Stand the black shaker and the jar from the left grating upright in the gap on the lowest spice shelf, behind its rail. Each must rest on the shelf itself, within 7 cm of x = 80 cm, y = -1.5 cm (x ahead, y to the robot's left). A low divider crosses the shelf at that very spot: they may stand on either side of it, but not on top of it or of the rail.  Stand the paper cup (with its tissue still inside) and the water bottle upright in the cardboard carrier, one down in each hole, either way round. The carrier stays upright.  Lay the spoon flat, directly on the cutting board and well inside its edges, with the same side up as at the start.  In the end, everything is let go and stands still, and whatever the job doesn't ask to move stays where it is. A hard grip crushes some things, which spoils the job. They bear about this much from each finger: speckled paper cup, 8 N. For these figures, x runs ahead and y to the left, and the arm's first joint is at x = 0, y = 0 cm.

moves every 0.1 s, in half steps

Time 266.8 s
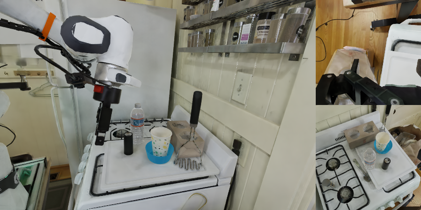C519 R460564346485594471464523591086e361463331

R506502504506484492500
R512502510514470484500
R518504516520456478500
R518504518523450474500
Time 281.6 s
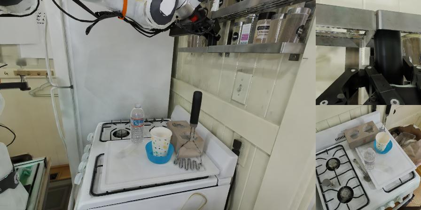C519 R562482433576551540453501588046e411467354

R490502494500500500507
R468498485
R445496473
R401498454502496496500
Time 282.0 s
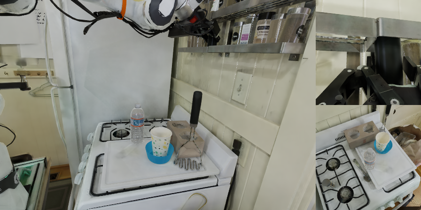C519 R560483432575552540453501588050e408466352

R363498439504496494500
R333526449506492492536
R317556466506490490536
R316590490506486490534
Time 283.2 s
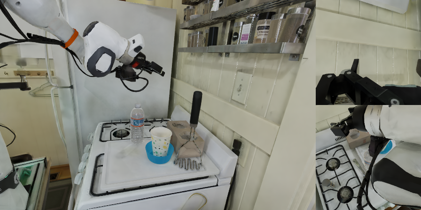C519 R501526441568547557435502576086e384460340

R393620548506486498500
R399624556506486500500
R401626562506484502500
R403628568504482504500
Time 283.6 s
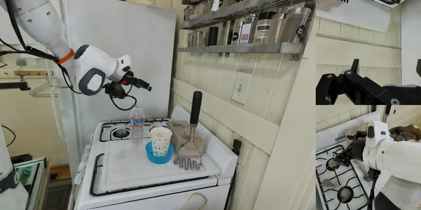C519 R486547448562549561429503571086e389461348

R405630572504482504500
R409632574504482504500
R411632576504480506500
R417638578502480506500
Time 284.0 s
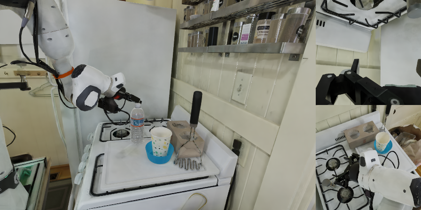C519 R472569457555554564423503563086e397465362

R424638579502478506500
R440628581502480506500
R454620579502480506500
R473592569504484504500
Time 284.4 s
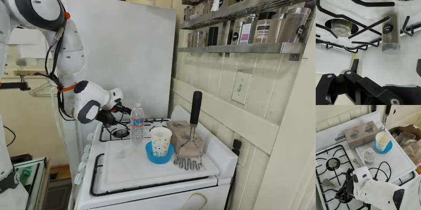C519 R463591465545560566417502555086e406474377

R485568556506488504500
R493532542508492502500
R495506532510494500500
R496486524512496500500
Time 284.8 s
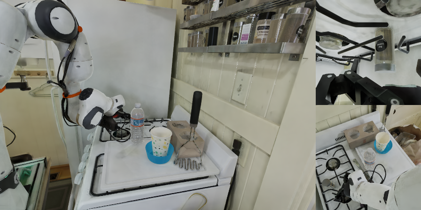C519 R462600469542562566415502552086e411480383

R494478518512496498500
R494478514512498500500
R494480512512498500500
R496486508508498500500
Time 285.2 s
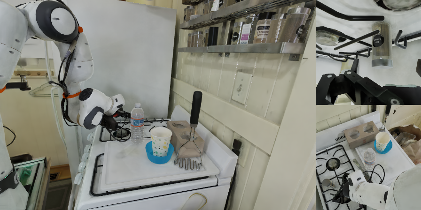C519 R461598471542559569414501551086e411481384

R500492502
R502496498
hold
hold
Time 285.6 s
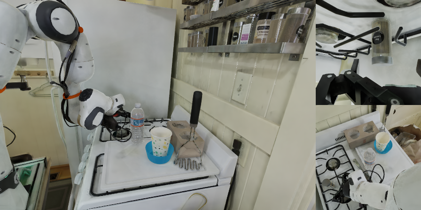C519 R462597471541558570414500551086e411481384

hold
hold
R510516522504500498500
R523532544506500496500
R535544561508500494500
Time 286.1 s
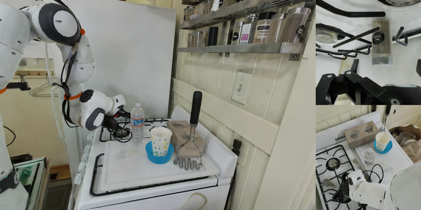C519 R463598473542557571414500551086e413483386

R541550571510500494500
R539546569508500494500
R537538563506500496500
R527522545
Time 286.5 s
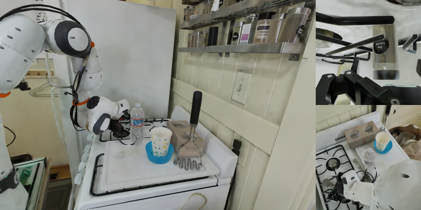C519 R468605481543554572414499551086e417492392

R519510532
R510502520
R506498514
R504498510500500498460
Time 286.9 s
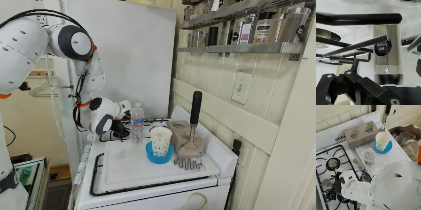C519 R469606484543553573414499552085e418494394

R504500510498500498460
R504500508498500498460
R504502506498500498460
R504504502498500498460
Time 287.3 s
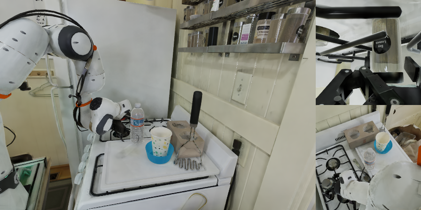C519 R469605485543553573414499551051e418494394

R502504502498500500460
R502504500498500500460
R502504500498500500460
R502496500498500500460
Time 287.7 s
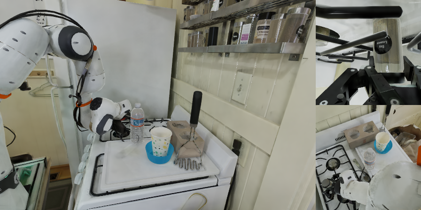C519 R469605485543553573414499551043e417494394

R502490498498500500460
R502456496
R502420494
R502382490498502500490
R502354482496504500490
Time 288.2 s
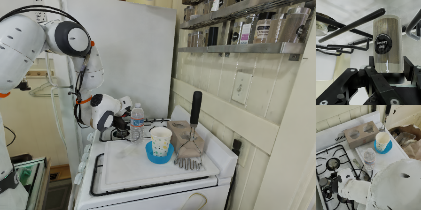C519 R470598487544551574414499551043e415490391

R515332454496512502490
R527322425494518502490
R538324397494522502490
R542332379494522502490
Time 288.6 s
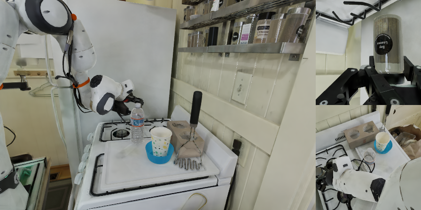C519 R477573482550550571418500557043e407475378

R543342369494522502490
R545350365494520502490
R547354363496520502490
R549358363498520500490
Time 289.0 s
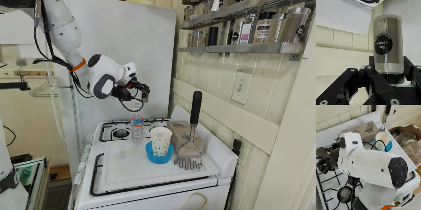C519 R488550467558549566425500566043e397465360

R549360363498520498490
R549364367500518498490
R550366371500518496490
R552368373502518494490
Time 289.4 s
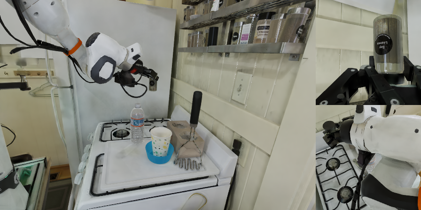C519 R499528450566545560432500574043e388460345

R554370375502518492490
R554370381502518492490
R556368387504518490490
R560366393504518488490
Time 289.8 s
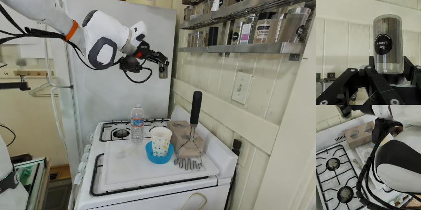C519 R509511435573540555440501580043e381460337

R564366399506518486490
R568366401506518484490
R574366407506518482490
R580366408506520480490
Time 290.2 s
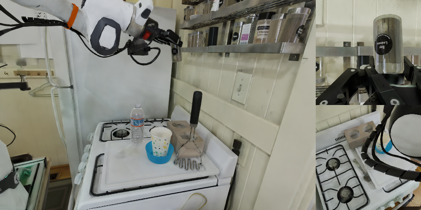C519 R522487418583528548450502586043e377460334

R581374422506518478490
R583382434506518476490
R573408465506516476490
R568430485504514478490
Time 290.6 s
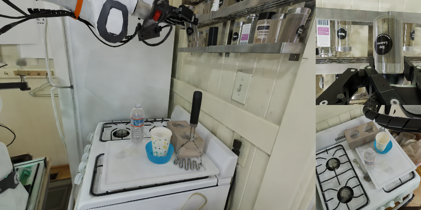C519 R532470407590516541458503591043e379460336

R548460501502508484490
R532480507502506490490
R518488504500504494490
R508490502
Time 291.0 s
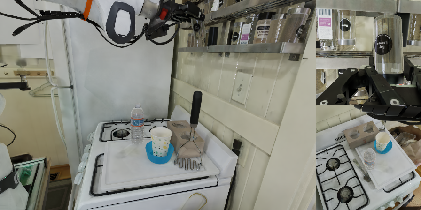C519 R537468408591512539460504592043e383460340

R502488500
R502490498
R502492498
hold
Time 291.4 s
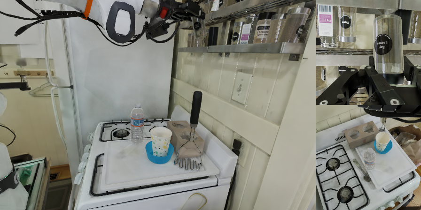C519 R537466408592511538461505592043e383460340

hold
hold
hold
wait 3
R514498506506500486490
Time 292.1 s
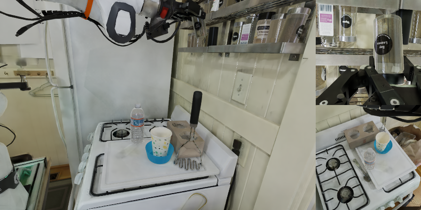C519 R538466408592510538462505592043e384460341

R530496511509500470490
R542502519511498460490
R553514529513498456490
R561520535511496464490
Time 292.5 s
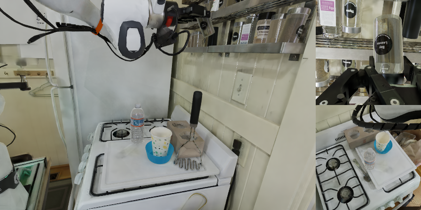C519 R543466407593490536465509593043e395461345

R565516539511494472490
R561512539510494480490
R553506533508494486490
R545506531506494490490
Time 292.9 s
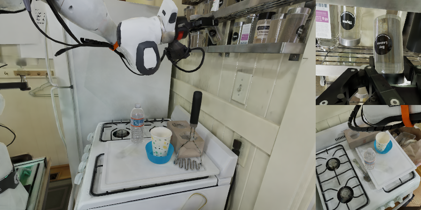C519 R552471411592480535466509594043e409466351

R539508529504492494490
R534510525502492498490
R532512523502492502490
R532506521496494516490
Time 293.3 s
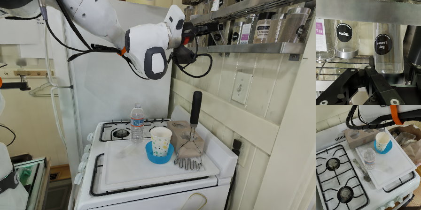C519 R557474413591480535466509594043e414468354

R532502521493494530490
R530496521489494542490
R524494518487494550490
R514496510487496554490
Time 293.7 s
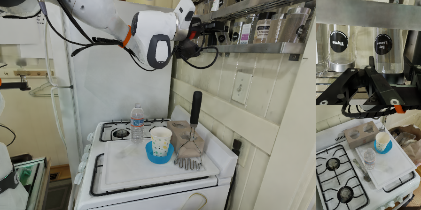C519 R563474416593498537463509592043e413467353

R508498504487498556490
R502500502487500554490
R496502508485498554490
R494508508485498552490
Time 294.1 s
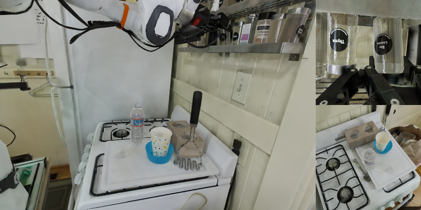C519 R566474417589525537460505592043e408465352

R494512504487500550490
R496514496489502540490
R498518492491504532490
R498516492494504522490
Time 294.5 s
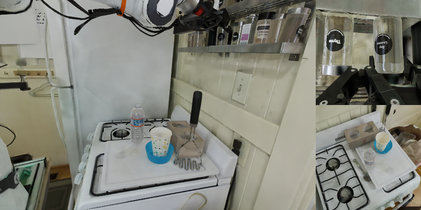C519 R565475418583542537458503591043e407465352

R500514492496504514490
R500512494498504510490
R500512494498504508490
R500510492498504508490
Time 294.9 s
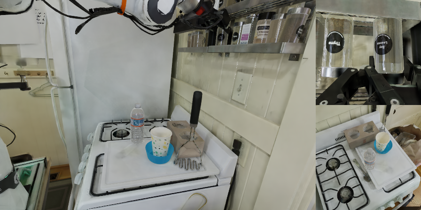C519 R566476418582544537458502591043e407465352

R498508492498504508490
R498506494498504506490
R498506496
R498506498
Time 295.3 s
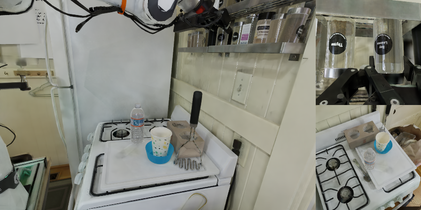C519 R566476417582546535460502592043e407465352

R498506498
R498506500
R498506500
R498506500
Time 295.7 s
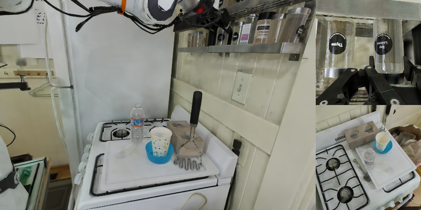C519 R566476417582546535460502592043e407465352

R498506500
R498506500
R498506500
R498504500
R496504498500500502514
R496504498500500502513
R492504496500500502513
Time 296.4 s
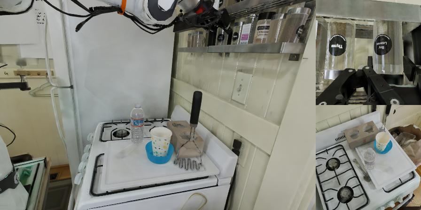C519 R565477417581547534460502592052e407465352

R490500494500500500508
R466494485
R441492473
R395496460500498502500
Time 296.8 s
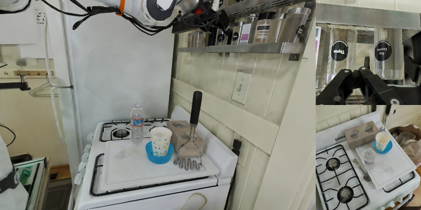C519 R563479415581549533461503592056e405464350

R353500447500498506500
R323526451498496516506
R303552460496494524506
R298578478493494528505
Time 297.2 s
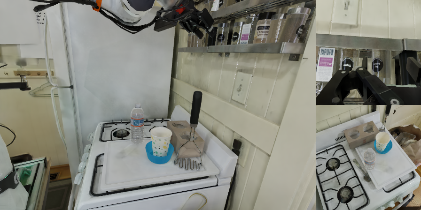C519 R544483409576557530461503592062e391460339

R300594490491494530500
R310604498491496530500
R320608499491498528500
R332610501489500528500
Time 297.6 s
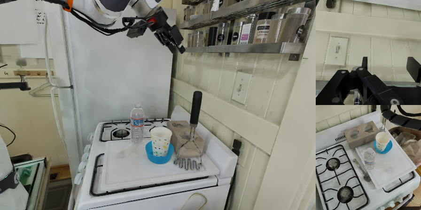C519 R519500409564572527460501592062e377460329

R338612503489502526500
R346614505489504528500
R350616507489504528500
R358620511489506528500
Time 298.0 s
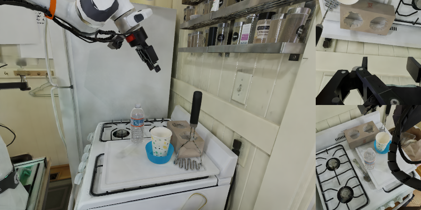C519 R497519411550584520462501592062e370461325

R362622515489508530500
R380620520491508532500
R396616524493510532500
R428596525497508526500
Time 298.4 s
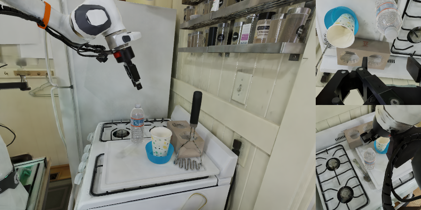C519 R482536412538592511466503594062e368462325

R457578527498506522500
R476548524502502514500
R488524522504500510500
R490506522506500504500
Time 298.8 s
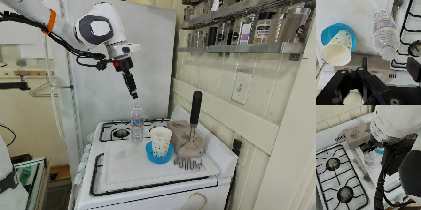C519 R477547412530595507469503595062e371461328

R492494520506500502500
R492492520506498502500
R492492520506498502500
R494492518506498500500
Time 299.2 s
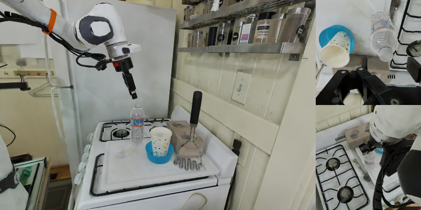C519 R476547414529595508470501595062e371461328

R496492514
R500494508
R504496502
R504498500
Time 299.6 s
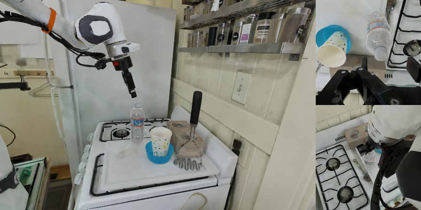C519 R475546415529595509469500595062e371461329

R504500498
R504500498
R504500496
R502502496
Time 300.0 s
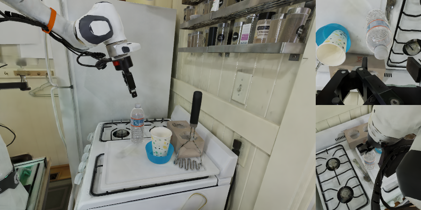C519 R476546415529595510469500595062e370461329

hold
hold
R498502498
R498502498
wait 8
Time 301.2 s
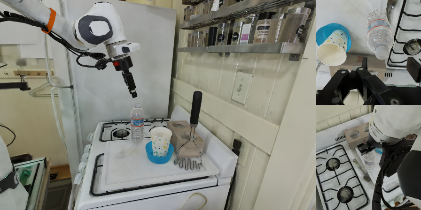C519 R476546415530595510469500595062e370461329

hold
R510526502
R518552504
R524568506
R528576507
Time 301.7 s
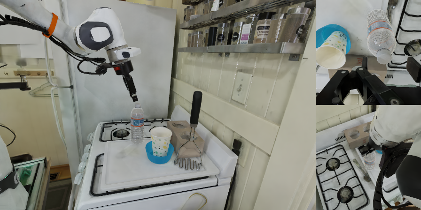C519 R477552415530595511469499595062e371461330

R528566509
R526552509
R520534508
R516520506
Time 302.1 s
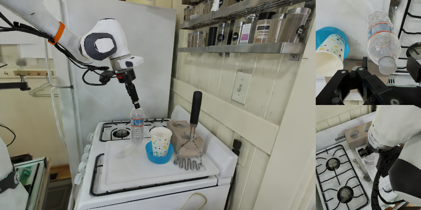C519 R479558415529595511469499595062e375460333

R512510506496498500460
R512506504496498500460
R512506504496500500460
R512506504498500500460
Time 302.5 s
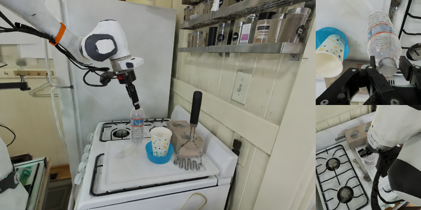C519 R479560416529595510469499595036e376460334

R512504504498500498460
R512502504498500498469
R508500502498500498473
R506500502500502500473
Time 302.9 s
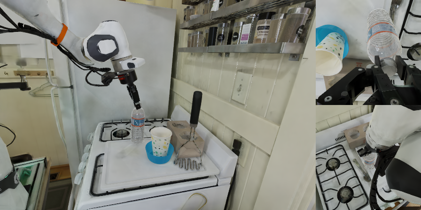C519 R481560416529595510468500595027e377460335

R502494500500502500473
R500486498
R504452498500504500490
R506418500500508500490
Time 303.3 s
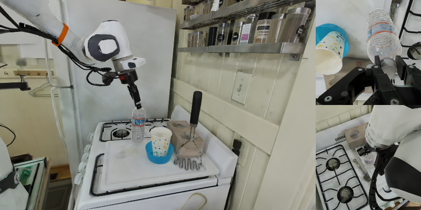C519 R482559416529595509468500595027e378460335

R544384503500518500490
R576360507500528500490
R614366502500536500490
R642384499500540502490
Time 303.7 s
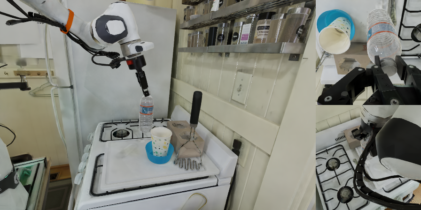C519 R493542416531595507480500598027e381460338

R660414491500542502490
R668434483498542504490
R667452471498544504490
R665458459498544504490
